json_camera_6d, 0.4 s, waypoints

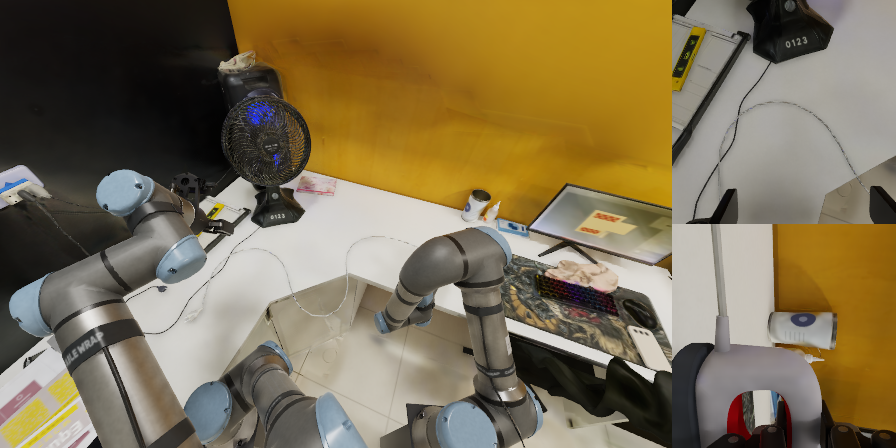R 478 117 1066, 63 -42 65, 8 -80 -59, 23. L -338 22 703, 0 24 97, 100 6 -1, 87. Camera 965, 2 -69 -73
{"right": {"position": [0.478, 0.117, 1.066], "rotation": [-0.772, -0.427, 0.470, 0.082, -0.801, -0.593], "gripper": 0.023}, "left": {"position": [-0.338, 0.022, 0.703], "rotation": [0.061, -0.970, 0.237, 0.998, 0.061, -0.010], "gripper": 0.087}}

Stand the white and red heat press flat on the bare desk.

{"right": {"position": [0.434, 0.158, 1.083], "rotation": [-0.751, -0.491, 0.441, 0.033, -0.695, -0.718], "gripper": 0.000}, "left": {"position": [-0.338, 0.022, 0.703], "rotation": [0.061, -0.970, 0.237, 0.998, 0.061, -0.010], "gripper": 0.087}}
